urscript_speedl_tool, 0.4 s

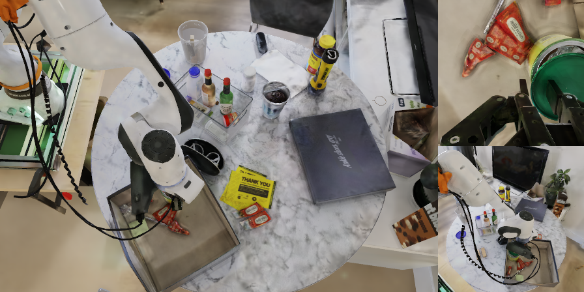R -126 892 282, -1 100 1, -15 -1 99, 28. Camera 974, 0 89 45, 100 0 0

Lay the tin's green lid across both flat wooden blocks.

speedl(in_tool([0.001, 0.000, -0.001, 0.00, -0.01, 0.01]), a=5)
rq_move(255)
